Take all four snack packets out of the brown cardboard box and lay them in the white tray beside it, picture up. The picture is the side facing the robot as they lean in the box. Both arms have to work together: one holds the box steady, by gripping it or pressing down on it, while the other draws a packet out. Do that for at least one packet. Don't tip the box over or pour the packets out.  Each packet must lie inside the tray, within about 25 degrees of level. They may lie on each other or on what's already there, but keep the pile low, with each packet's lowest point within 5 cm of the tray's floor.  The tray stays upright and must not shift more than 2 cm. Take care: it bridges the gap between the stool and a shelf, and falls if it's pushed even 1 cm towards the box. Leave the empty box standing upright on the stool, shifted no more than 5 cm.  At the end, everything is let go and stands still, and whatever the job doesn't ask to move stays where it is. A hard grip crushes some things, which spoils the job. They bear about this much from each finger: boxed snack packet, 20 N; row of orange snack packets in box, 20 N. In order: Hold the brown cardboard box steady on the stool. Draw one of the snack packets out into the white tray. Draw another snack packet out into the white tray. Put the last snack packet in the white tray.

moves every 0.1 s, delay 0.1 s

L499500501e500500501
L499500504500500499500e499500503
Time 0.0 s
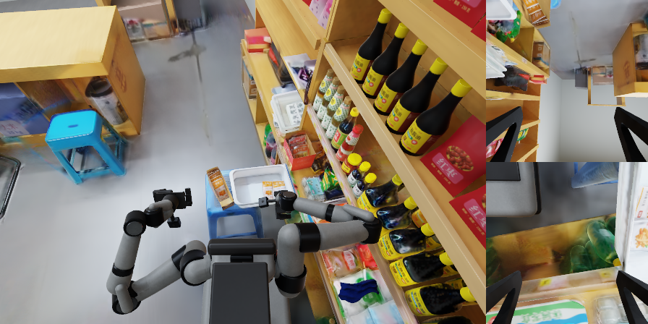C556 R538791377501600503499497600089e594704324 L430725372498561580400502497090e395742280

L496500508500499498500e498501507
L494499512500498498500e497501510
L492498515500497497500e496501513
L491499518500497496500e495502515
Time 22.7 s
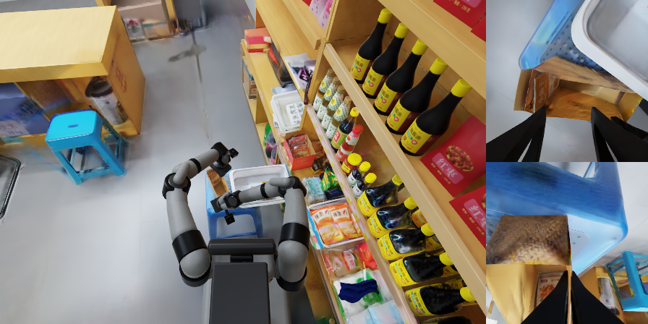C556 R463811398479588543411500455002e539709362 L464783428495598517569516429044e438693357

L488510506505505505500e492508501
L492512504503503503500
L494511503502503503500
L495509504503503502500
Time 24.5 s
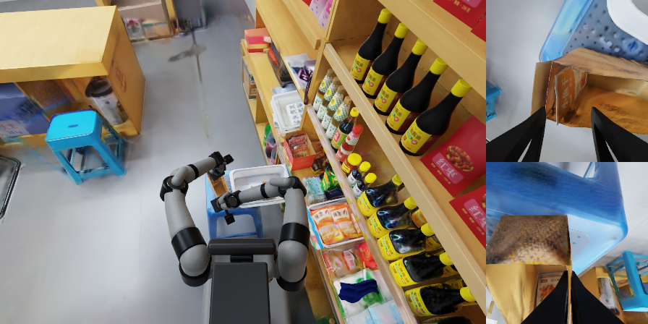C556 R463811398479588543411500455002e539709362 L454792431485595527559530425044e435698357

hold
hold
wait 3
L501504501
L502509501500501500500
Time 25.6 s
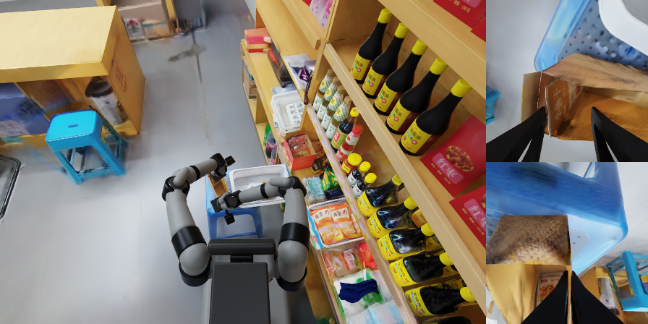C556 R463811398479588543411500455002e539709362 L456797431486595527558530424041e436701359

L502511497490500495481
L502516497484500492486
L500516499486500493479
L503515499488500494487
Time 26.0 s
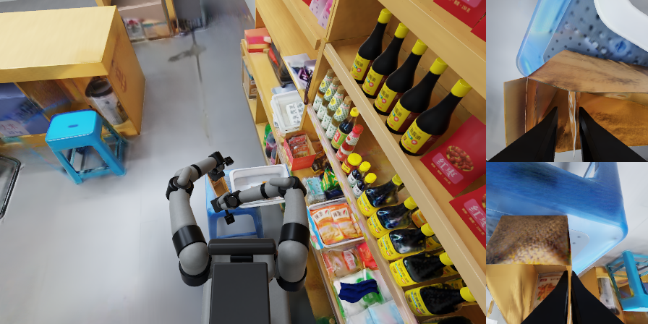C556 R463811398479588543411500455002e539709362 L455801430494599510560512421012e439703360

L505508499493500496495
L505504498498500498500
L504494496497499498500
L505485495494497496500
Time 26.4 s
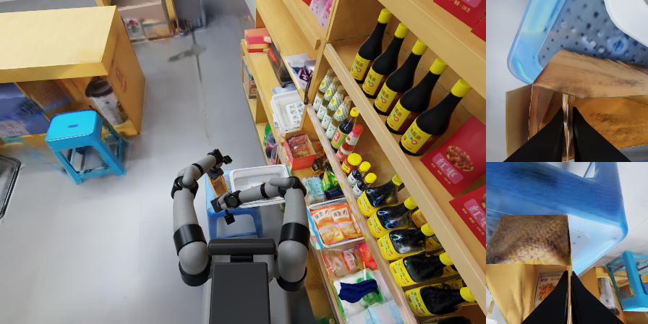C556 R463811398479588543411500455002e539709362 L455802431497600505561506421008e443703361

L507468492490493495500
L507454493489490495500
L507446494490490495500e509478497
L507448494490491496500e510481497
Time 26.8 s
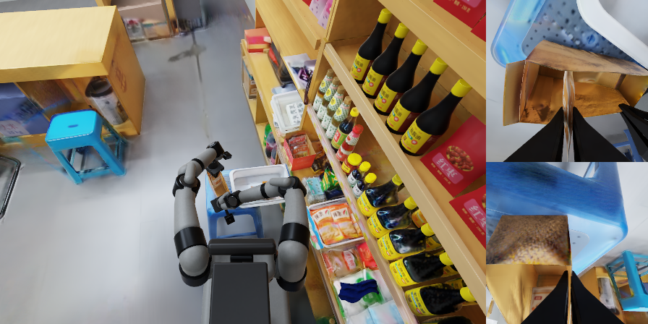C556 R463811398479588543411500455002e539709362 L458787426505599488569488429008e446698360

L506451492489490496500
L505451491488490496500
L506469495494495497500
L504490500
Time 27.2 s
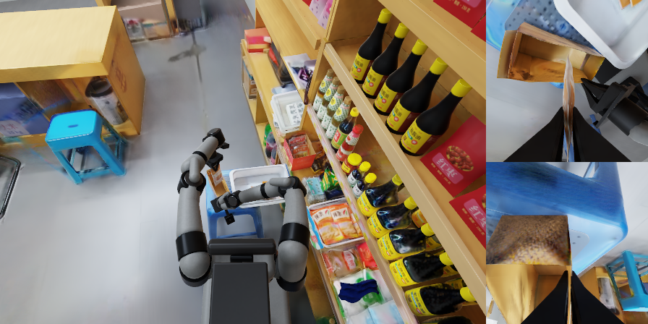C556 R463811398479588543411500455002e539709362 L460770424512596476576475439008e451692359

L502501499
L500502498
L500502498
L501501498
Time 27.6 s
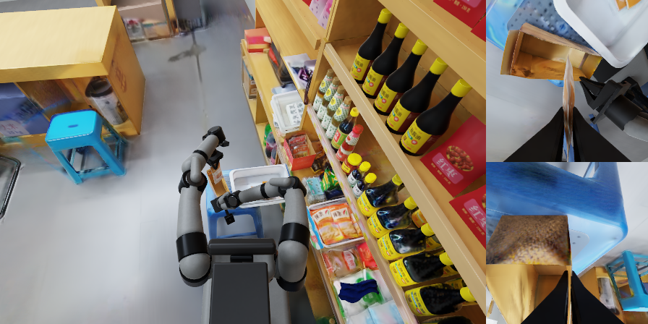C556 R463811398479588543411500455002e539709362 L460769424512596476576475440008e452691359

hold
hold
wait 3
R500500500500500500528 L514503498499497498500
R500499500500500500528 L529505496499495496500
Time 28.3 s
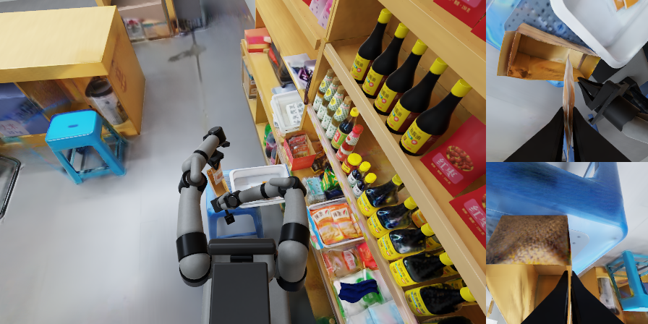C556 R463811398479588543411500455011e539709362 L461769423513596475577474441008e453691359

R500499500500500500518 L539507496500495495500
L528504497500498496500
L525504497500497497500
L531505496500495496500
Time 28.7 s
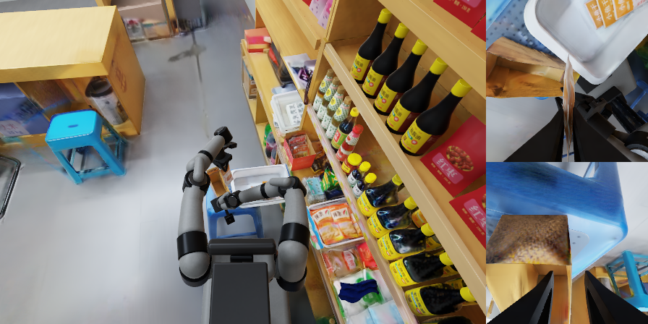C556 R463811398479588543411500455029e539709362 L473771422520595476578470446008e455693360

L537506495499495495500
L527505496499497496500
R501499500 L526505497500497496500
L530505497500495496500
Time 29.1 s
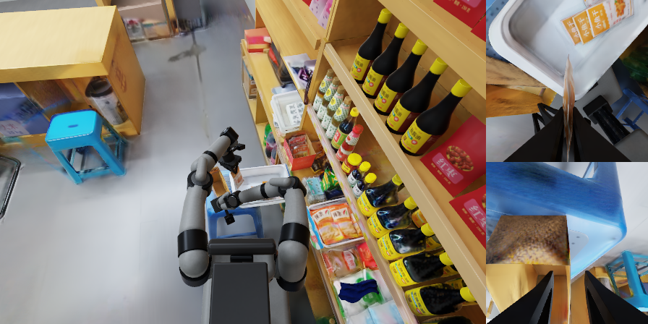C556 R462811398478588543411500455029e539709362 L487773420527593477579465450008e458695361

L534506496500494495500e514504501
L525504497500497496500
R501497499 L525503499501497497500
R502494498 L531503500501495496500
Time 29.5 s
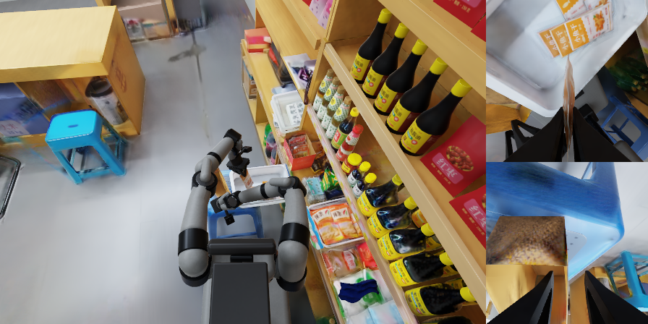C556 R462811397478588542411500454029e539709362 L497776417533592478580460456008e461697362

R503493498 L535505498500494495500
R503495500 L528505497500497496500
R504495499 L524509498501497496500
R504493498 L526513499501495496500
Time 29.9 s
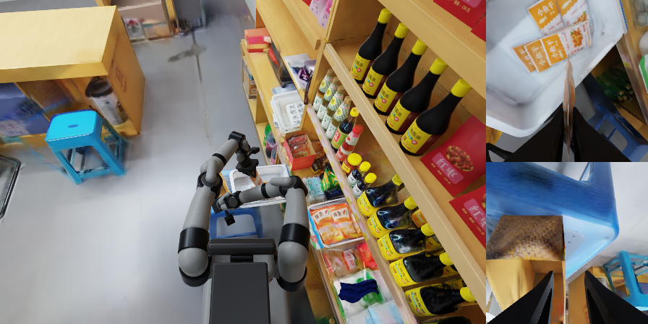C556 R462809396477588542412500453029e540707361 L510777416542589481580454461008e466699362

R504492499 L529516497500494495500
R504492500 L531520497500494495500
R504491499 L528524498500494495500
R503491499 L526526496500495495500
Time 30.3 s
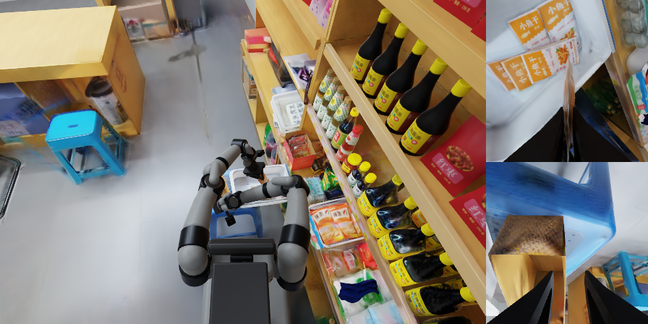C556 R463806394478588542412500453029e541705361 L520784416548586484580449468008e467704362

R503490500 L521526497500496495500e496522505
R504488499 L517526499500496496500e496523505
R504487498 L509520499500497498540
R504487499 L499515500500499501540
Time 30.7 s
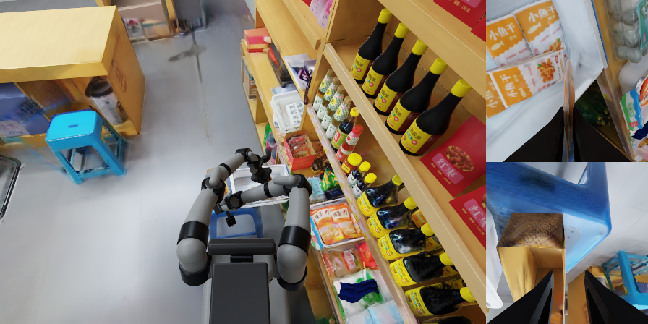C556 R464803392478588541412500453029e543702360 L529793414555582486578443473014e467711363

R504488499 L493508503501500500540
R504487498 L490507504501500500540
R503491500 L487508503500500500535
R502496502 L482511505501499500519e485508503
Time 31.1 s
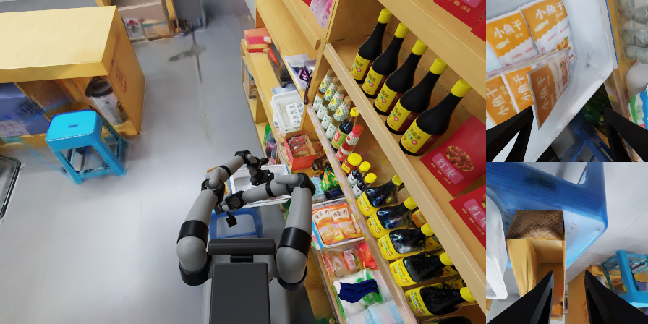C556 R465799391478588541412500453029e545699359 L527797414555583486578444473076e466713364

R501499503 L480512505501499500505e483509503
R501499502 L478513505
R501499502 L483498503
R501499502 L488482500
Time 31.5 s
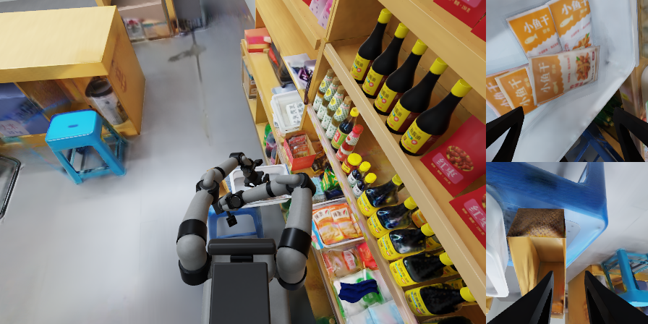C556 R465798391478588542412500453029e545698359 L520801415554583487579444473087e460715364

R501499502 L490475501
L490476504
L493481502e485492499
L495485501e488495500
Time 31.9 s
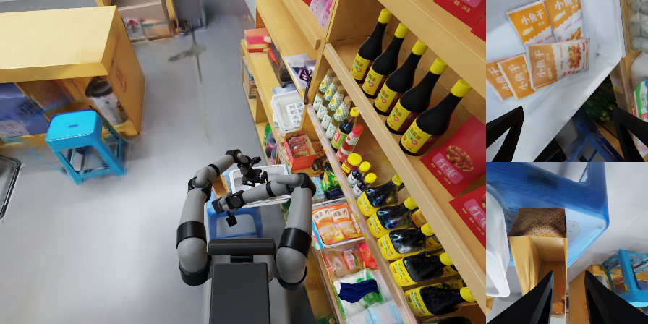C556 R466798391478588542411500454029e545698359 L517792413554583487579445472087e454710364

L496488502
L495491502
L497491502
L498492501
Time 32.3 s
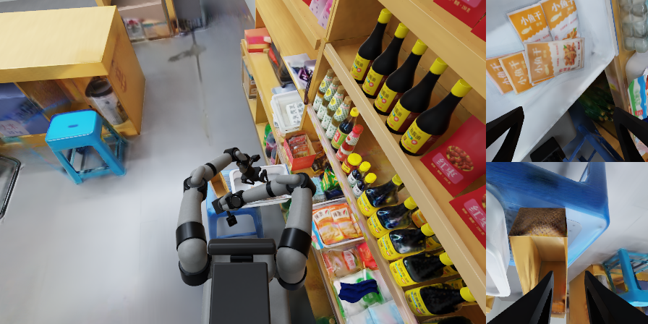C556 R466798391478588542411500454029e545698359 L517788414555582487578444473087e451709364

L497494500
L496494501
L496493501
L497495501
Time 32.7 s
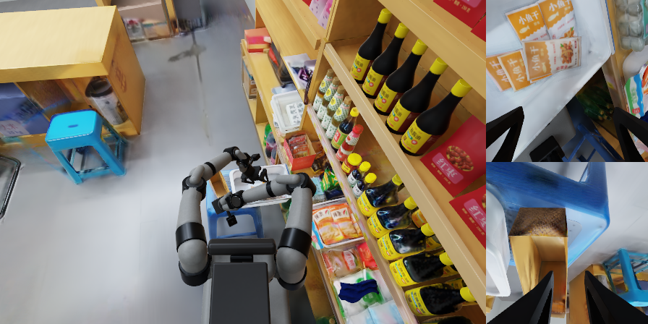C556 R466798391478588542411500454029e545698359 L516786413555582487578444473087e450707364

L498497501
L498499502
L498499502
L498499502
L498499502
L498500502
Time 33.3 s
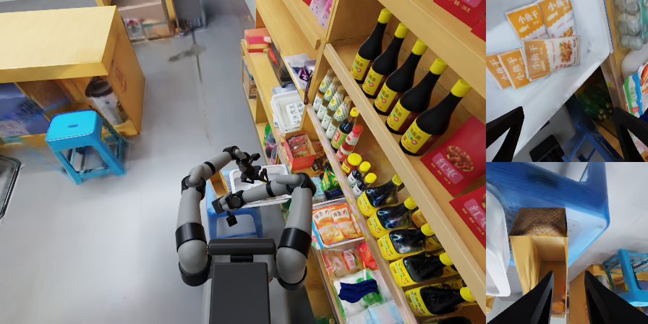C556 R466798391478588542411500454029e545698359 L516785413555583487578444473087e450706363

L498500502
hold
hold
hold
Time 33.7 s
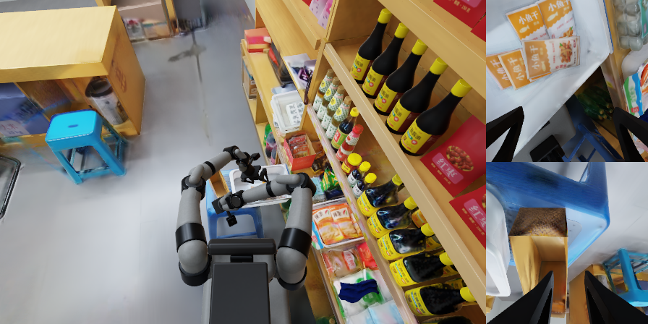C556 R466798391478588542411500454029e545698359 L516785413555583487578444473087e450706363

hold
hold
hold
hold
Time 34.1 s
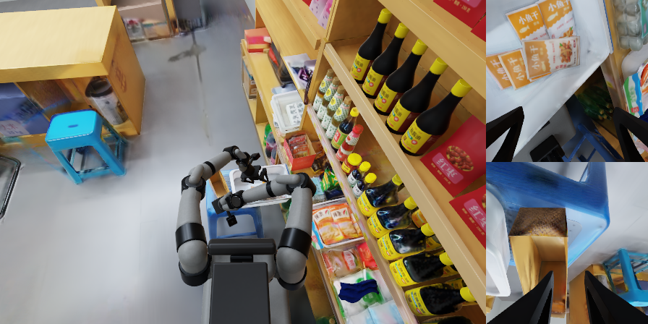C556 R466798391478588542411500454029e545698359 L516785413555583487578444473087e450706363

hold
hold
hold
hold
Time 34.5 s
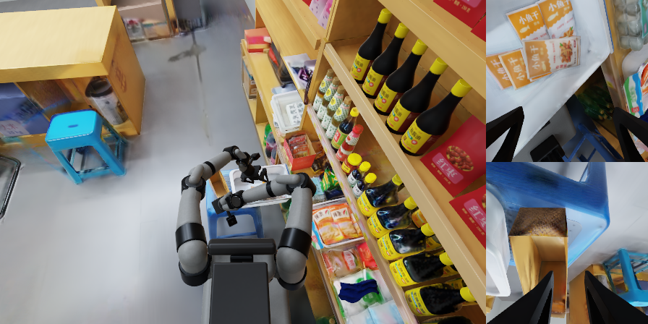C556 R466798391478588542411500454029e545698359 L516785413555583487578444473087e450706363

done
